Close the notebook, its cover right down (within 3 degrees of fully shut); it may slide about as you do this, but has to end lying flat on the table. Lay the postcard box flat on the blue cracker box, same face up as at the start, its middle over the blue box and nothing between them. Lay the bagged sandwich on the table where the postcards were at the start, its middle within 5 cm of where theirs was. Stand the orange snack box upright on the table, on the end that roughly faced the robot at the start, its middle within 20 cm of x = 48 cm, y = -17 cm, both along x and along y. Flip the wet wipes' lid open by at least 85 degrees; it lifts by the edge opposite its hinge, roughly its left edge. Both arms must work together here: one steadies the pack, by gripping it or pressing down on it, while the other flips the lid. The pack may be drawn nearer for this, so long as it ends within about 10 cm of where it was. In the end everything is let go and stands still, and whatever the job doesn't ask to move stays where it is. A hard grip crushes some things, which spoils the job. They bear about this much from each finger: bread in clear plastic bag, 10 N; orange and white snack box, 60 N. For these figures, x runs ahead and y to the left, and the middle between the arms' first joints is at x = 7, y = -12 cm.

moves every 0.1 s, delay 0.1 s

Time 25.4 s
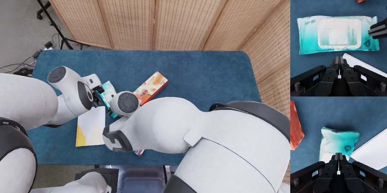C568 R459697315471591528431500427001e527561246 L436697322515599509552500415001e435549244

hold
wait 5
R501506500 L500504499
R501512499 L501508498
R501512499 L501508498
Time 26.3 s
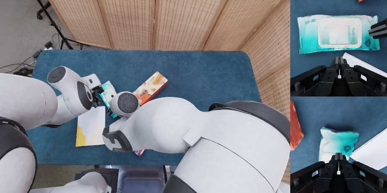C568 R459697315470591528431500427001e527561246 L436698322514599509553500415001e435550244

R501514500 L501510499
R501513501 L501511500
R500510502 L501509501
R500509503 L501510501
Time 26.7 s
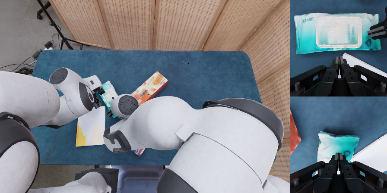C568 R459701314471591528431500428001e525563248 L436700322514599508553500415001e435550246

R500508503 L501510502
R500506502 L500507503
R500506502 L501505503
R501506502 L501504504
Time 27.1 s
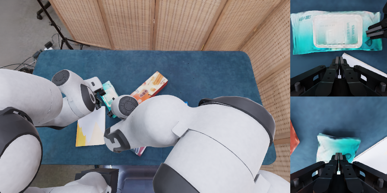C568 R459704315471591528431500428001e524565250 L436702321514599508553500415001e435551248

R501508501 L501503505
R501510501 L501502505
R501509501 L500502505
R501509501 L500501505
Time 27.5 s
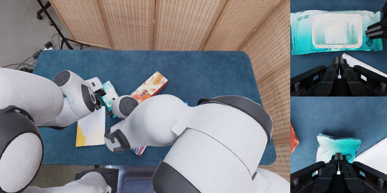C568 R459704315470591528431500428001e524565250 L436703321514599508553500415001e435551249

R501508501 L500501505
R501508501 L501501505
R501508501 L501501504
R501508501 L500501503
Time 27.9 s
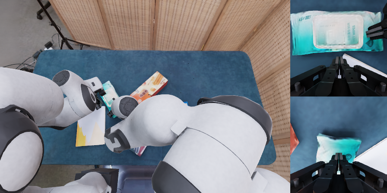C568 R459704315470591529431500428001e524565250 L436703321514599508553500415001e435552249

R501508501
R501508501
R501508501
R501508501
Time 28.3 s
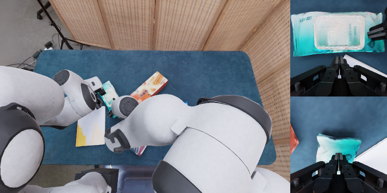C568 R459704315470591529431500428001e524565251 L436703322515599509552500415001e435552250

R501508501
R501508501
R501508501
R501508501 L504499502
R501508501 L508498504
R501508501 L510498506
R501508501 L512498506
R501508501 L511499505
R501508501 L511500504
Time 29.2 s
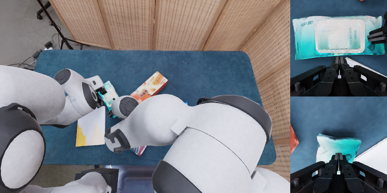C568 R459704315470591529431500428001e524565251 L438703324515598509552500414001e435552250

R501508501 L509501503
R501508501 L508501503
R501508500 L508501502
R501508500 L508501502
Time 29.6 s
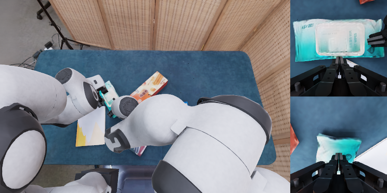C568 R459704315470591529431500428001e524565251 L439703324515598510552500415001e436552250

R501508500 L508499502
R501508500 L508496502
R501508500 L508493502500499498499
R501508500 L508489502501499496499
R501508500 L508485502504499491499
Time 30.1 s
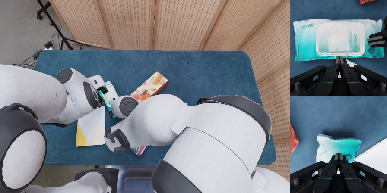C568 R459704315470591529431500428001e524565251 L439702325515598510553500415001e435552250

R501508500 L509481502507500487499
R501508499 L511478502510501483499
R501508499 L512477503511502481499
R501508499 L507480499511503481499
